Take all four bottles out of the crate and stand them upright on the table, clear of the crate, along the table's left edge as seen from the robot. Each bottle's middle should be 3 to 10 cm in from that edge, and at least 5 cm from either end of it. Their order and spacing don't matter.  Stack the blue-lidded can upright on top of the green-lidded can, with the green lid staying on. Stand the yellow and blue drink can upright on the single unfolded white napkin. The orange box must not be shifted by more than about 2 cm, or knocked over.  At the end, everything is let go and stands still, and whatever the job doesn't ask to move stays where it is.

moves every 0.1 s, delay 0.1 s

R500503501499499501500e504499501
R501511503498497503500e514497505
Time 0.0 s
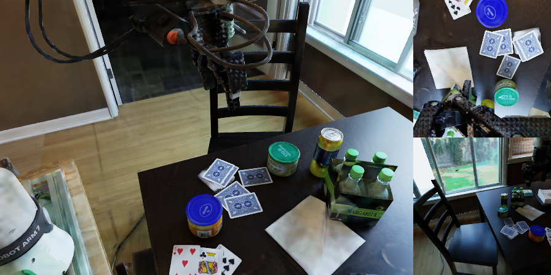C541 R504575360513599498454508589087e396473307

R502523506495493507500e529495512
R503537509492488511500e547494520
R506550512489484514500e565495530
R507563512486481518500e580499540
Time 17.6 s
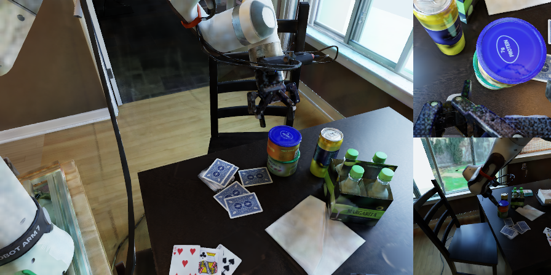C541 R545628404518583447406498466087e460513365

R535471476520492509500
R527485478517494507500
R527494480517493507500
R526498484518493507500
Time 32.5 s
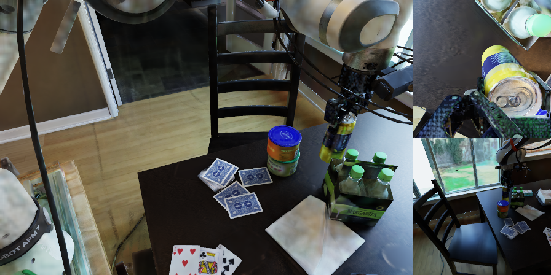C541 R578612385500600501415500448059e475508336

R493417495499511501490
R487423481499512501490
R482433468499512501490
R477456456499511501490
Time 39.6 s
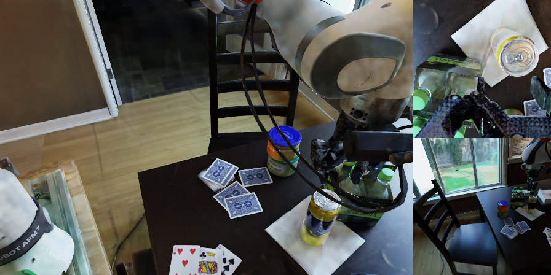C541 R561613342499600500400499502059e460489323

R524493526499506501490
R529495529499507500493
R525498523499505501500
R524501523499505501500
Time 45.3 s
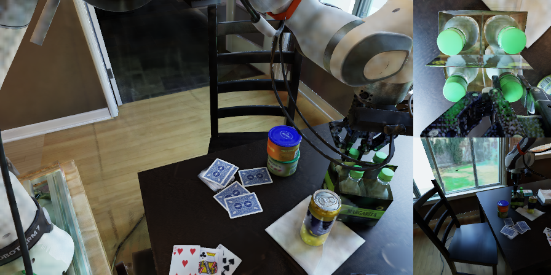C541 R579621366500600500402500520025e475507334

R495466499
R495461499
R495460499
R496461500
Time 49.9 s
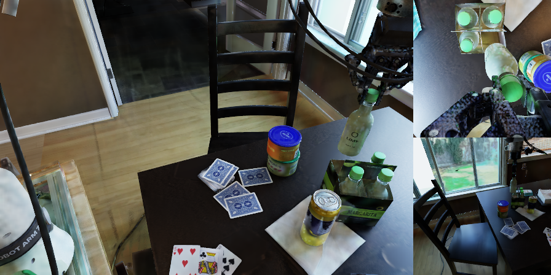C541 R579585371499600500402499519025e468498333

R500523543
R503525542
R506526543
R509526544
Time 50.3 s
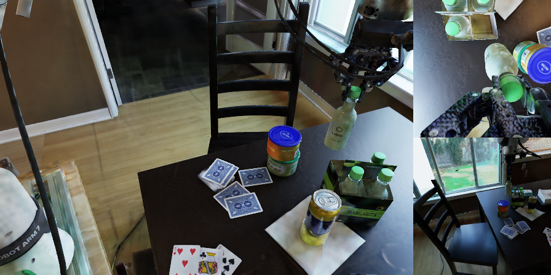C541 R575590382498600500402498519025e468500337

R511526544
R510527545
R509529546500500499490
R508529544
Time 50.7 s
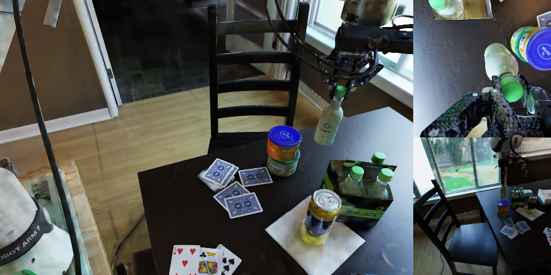C541 R574597394498600499402498519025e470505342

R508530545
R508531545
R508530544500501499490
R509533543
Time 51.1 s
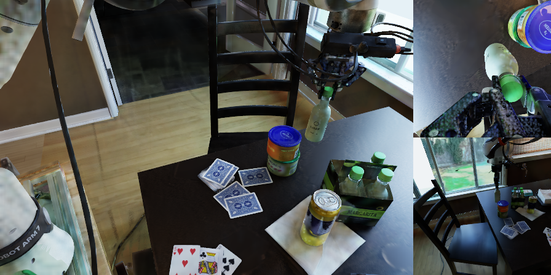C541 R572604406497600499402497519025e472512347

R509533540
R509528531
R513525525501500498490
R516522519501500497490
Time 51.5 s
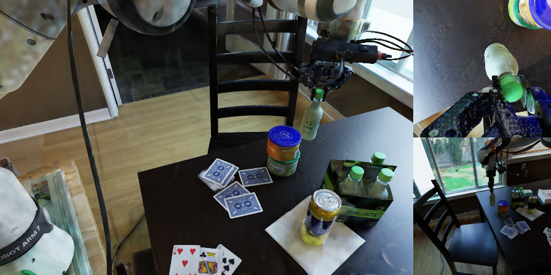C541 R572612416498600499402498519025e474520352

R516516514502500497490
R514517511501501497490
R512518510501501497490
R510518509
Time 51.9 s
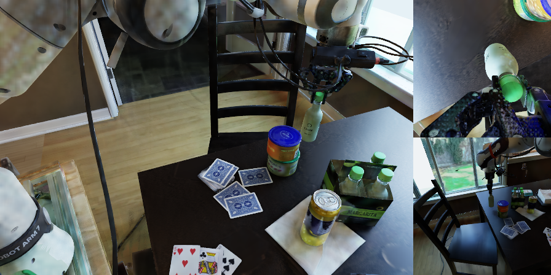C541 R574616418499600500402499519025e476525354

R509518508
R508517508
R508517508
R508514508
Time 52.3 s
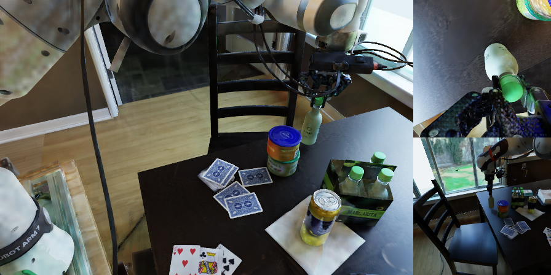C541 R574619418499600500402499519025e476527354

R507511508
R507509508
R505508506500500499533
R503508505500500500533
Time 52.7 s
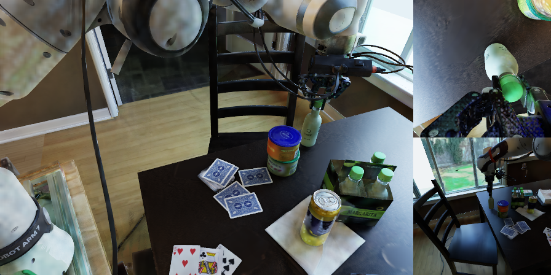C541 R574621418499600500402499519025e476528354

R503508505500500500532
R503509504500500500524
R502510504500500500514
R502510504499500500505
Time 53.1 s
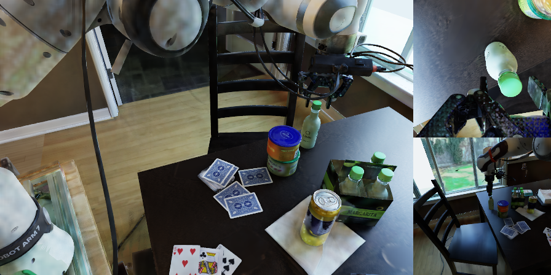C541 R575621418499600500402499519056e477528354

R502510504
R502510504
R502509503
R502507502
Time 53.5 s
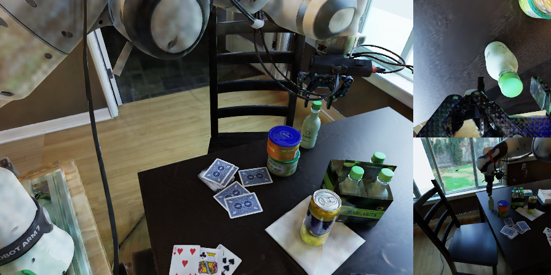C541 R575622419499600500402499519058e477529355

R502504501
hold
hold
R500498499
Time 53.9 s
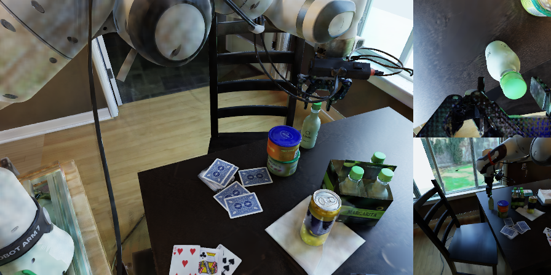C541 R575624419499600500402499519058e477532355

R500498499
hold
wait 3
R495494497499500502500
R491487495499500503500
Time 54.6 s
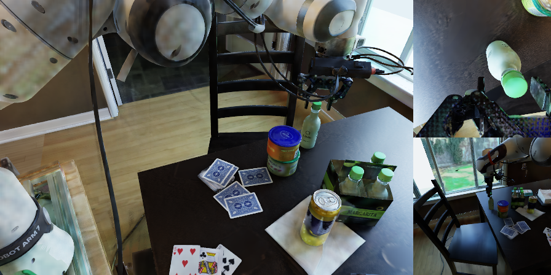C541 R575623419499600499402500519058e477532355

R495475495
R499464496501500501500
R509457482502499499500
R517455469503499497500
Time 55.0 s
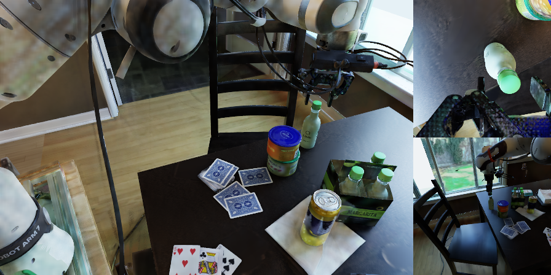C541 R575618418498600498402499520058e477530355

R517466456503498499500
R513478448502497500500
R508488448502497502500
R501495464502497502500
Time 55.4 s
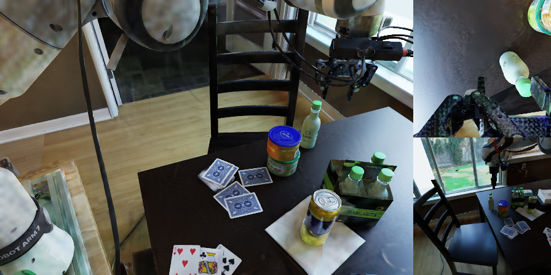C541 R582607407501600499402501520058e477524350

R500498467502497501500
R500499467502496501500
R502500461502496501500
R501499468502496501500
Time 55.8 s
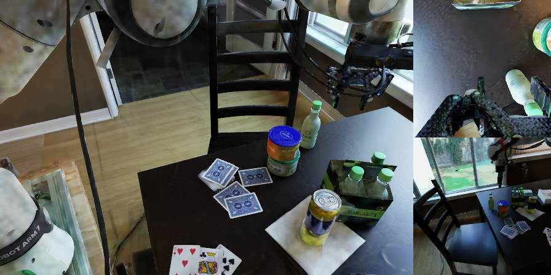C541 R585607395500600498402500520058e478520345

R503499465503497501500
R504500464503497500500
R506501460503497500500
R503500471504497500500
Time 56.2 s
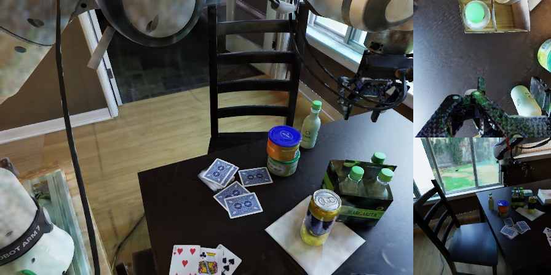C541 R588608383499600497402500519058e479518341

R504502472504497500500
R503503474504497500500
R503504476504497500500
R503504478504497500500
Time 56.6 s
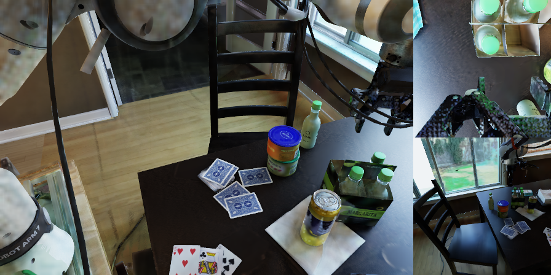C541 R591609373499600497402499518058e480518337

R502503483504497499500
R501504488504497499500
R500505492504497499500
R499505494504497500500
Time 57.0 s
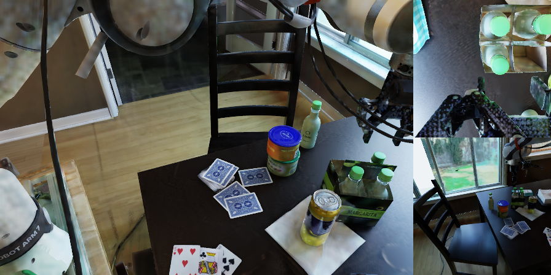C541 R593610367499600496402499518058e481518335

R499505495504497500500
R500505495504498499500
R501506495505498499500
R501506495505498499500
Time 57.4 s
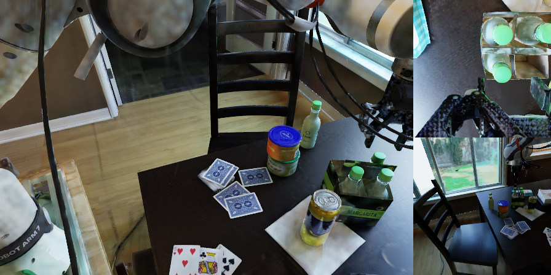C541 R593611364499600496402499517058e481518334

R500505497504498499500
R500503500504498499500
R499502502504498499500
R499502503504497499500
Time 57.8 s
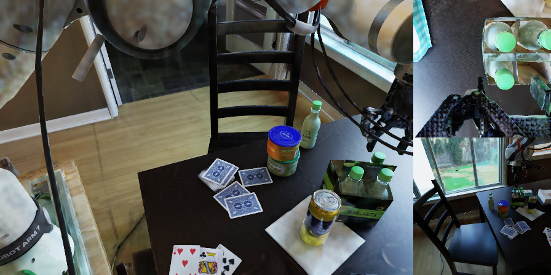C541 R593612362499600496402499517058e482518333

R499502503504497500500
R499502503504498500500
R499501503504498500500
hold
R498499501
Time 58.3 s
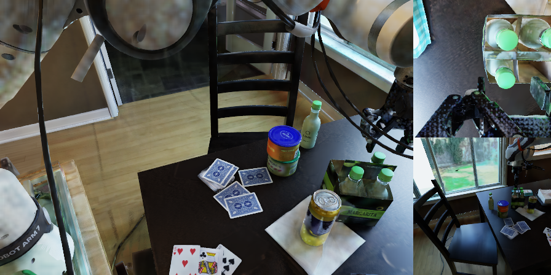C541 R594613362499600499401499516058e482518333

R497498501
R497497502
R498497502
R499498501
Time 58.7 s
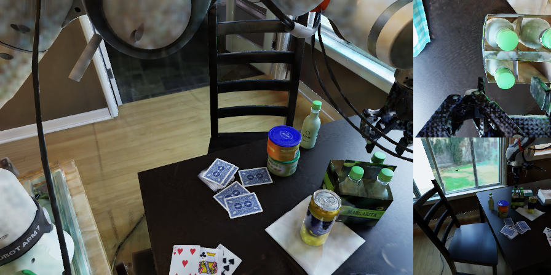C541 R593613363499600500401499515058e481517332

hold
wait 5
R500508501
R500515501
R501521501
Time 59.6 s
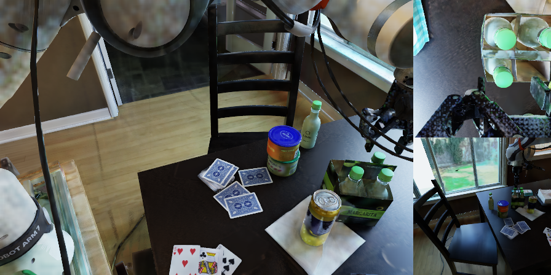C541 R593613363498600501401498515058e481517332

R503524502
R504524502
R505523502
R506517501
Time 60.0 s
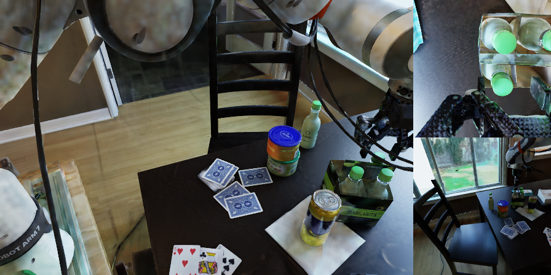C541 R592618363498600501401498515058e482518332

R506512501
R506507501
R506505501
R506505501
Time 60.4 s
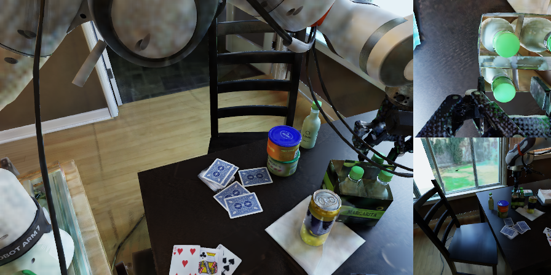C541 R592621363498600501401498515058e482519332

R506505501
R505505501499501499460
R505504501499501499460
R504502501499501499460
R504500500499501499460
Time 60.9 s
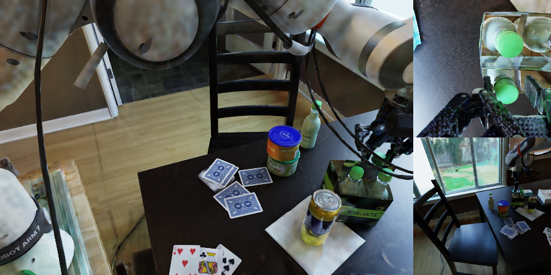C541 R592622363498600501401498515039e483520332

R502499500499501499466
R501499500499501500474
R501499500499500500475
R500499500499500500475
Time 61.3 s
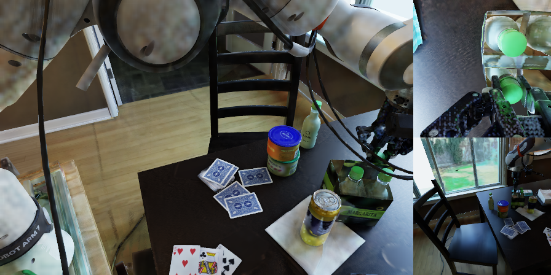C541 R593623363499600501401499515025e483521332

hold
hold
R499499498
R499499498
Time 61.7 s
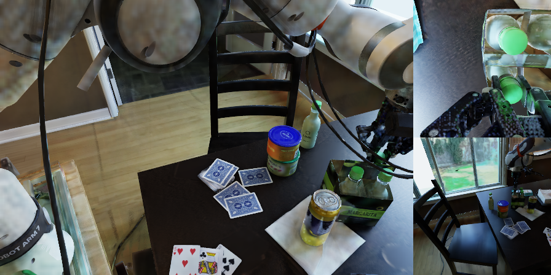C541 R593623364499600500401499515025e483521333

R498491497
R496482497499500502490
R495471498
R495462498
R495456499
R495454499
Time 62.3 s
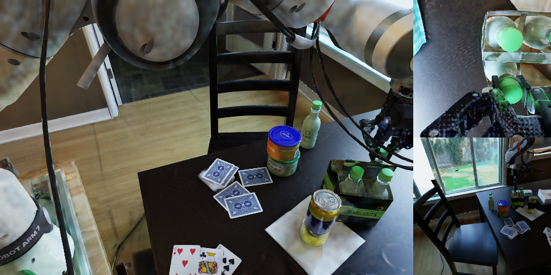C541 R593618363498600500401498515025e483520333

R494454498
R494456498
R494457498
R494457498
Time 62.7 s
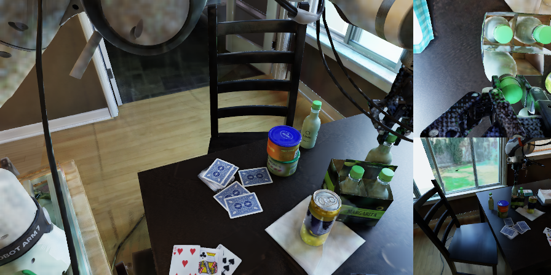C541 R594605363498600500401498515025e481516332

R493457503
R492457508
R494460512500499500490
R496462514500500499490
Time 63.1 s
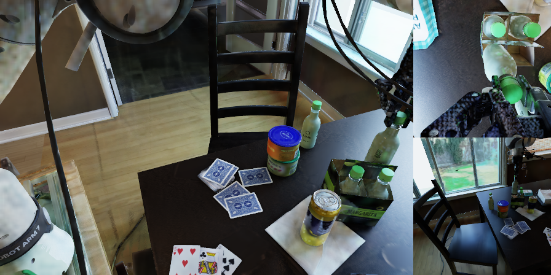C541 R593593365498600500401498516025e479514332

R496474510
R496484504
R496492500
R496495497
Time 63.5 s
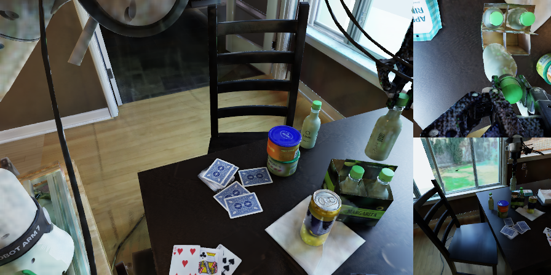C541 R594586369500600500401500516025e479513334

R496496497
R496496497
R496496498
R497496498
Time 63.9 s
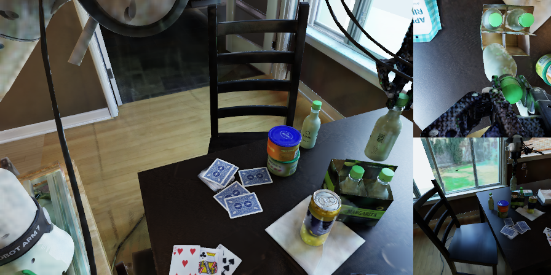C541 R593586368500600499401500516025e479513334

R497496499
R498497499
R498499499
R498501499
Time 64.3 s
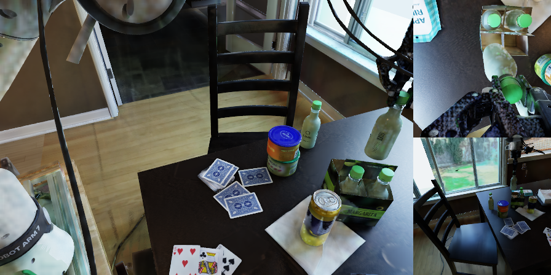C541 R593585368499600499401500516025e478512334

R498502500
R498502500
hold
hold
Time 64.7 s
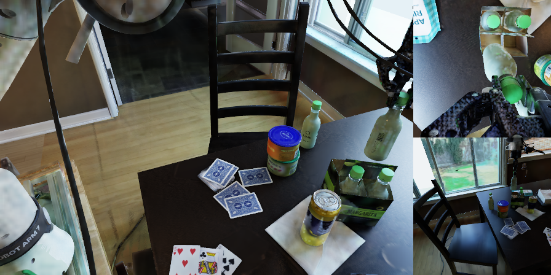C541 R593585368499600499401499516025e478512333

hold
hold
hold
R502500501
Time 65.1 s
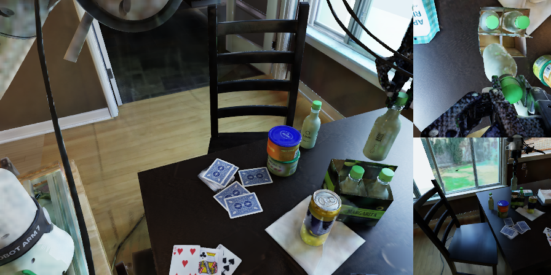C541 R592585367499600499401499516025e478511333

R502501501
R502501501
R493495509501501500490
R484489517501503500490
R475483525501505500490
R468479531500507500490
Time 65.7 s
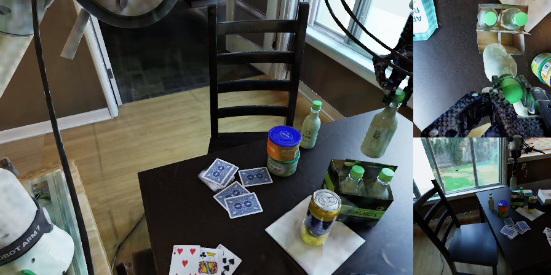C541 R591584370499600500401499516025e477510334

R465479532499508500490
R465480533499508500490
R466483532499508500490
R467484532499509500490
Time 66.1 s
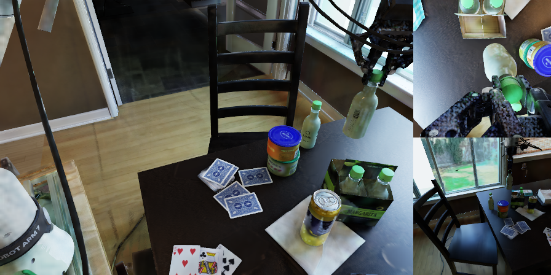C541 R581578380499600501402499520025e471503336

R477490522499507499490
R478492524500507499490
R478494527500508499490
R475495532499509500490
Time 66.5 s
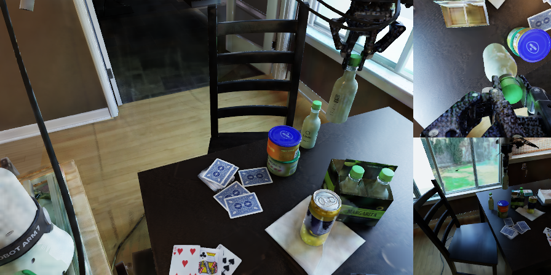C541 R574574389499600501403499525025e466498338

R481496525499507500490
R482502528499507500490
R482507529499508499490
R481512534499509499490
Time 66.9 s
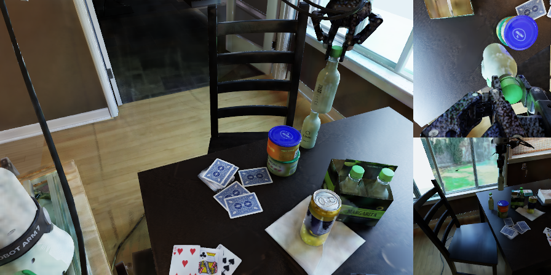C541 R567573398499600501405498530025e463496340

R486510526499507499490
R488517523499507499490
R491525521499508499490
R491533522499509499490
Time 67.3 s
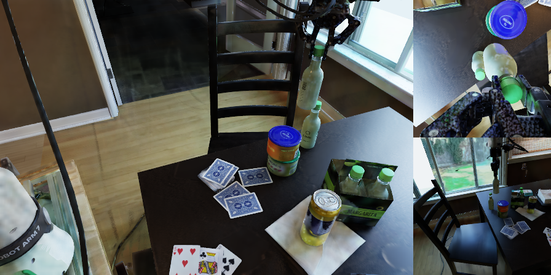C541 R561577407499600501406498534025e461496343

R495527517499507499490
R499532516499507499490
R503536515499508498490
R505543516500508497490
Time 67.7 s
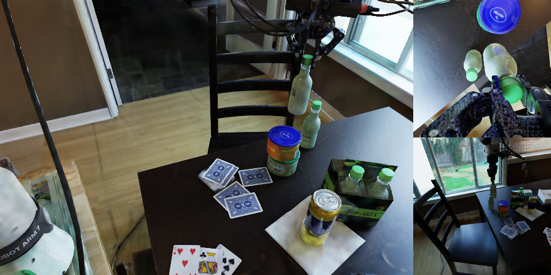C541 R558584412498600501408498538025e461497345

R505549514500509498490
R504552512499509498490
R504551509499509499490
R505549506498508499490
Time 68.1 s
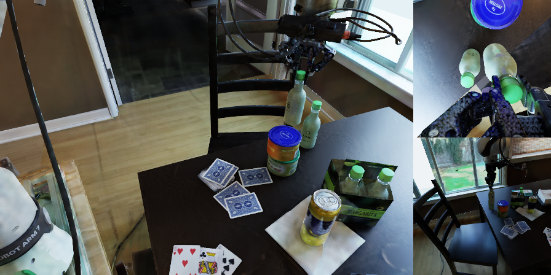C541 R557599416500600503410498545025e463500347

R506545504498508499490
R507533503498507498490
R507527502498505498490
R507523501498504498490
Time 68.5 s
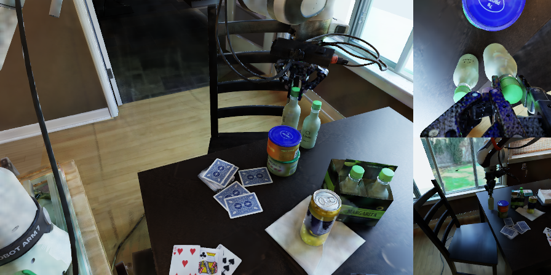C541 R557612417499600503413498549025e466505350

R507521501498504498490
R507521500498504498490
R507519500498503498490
R507517500498503498490
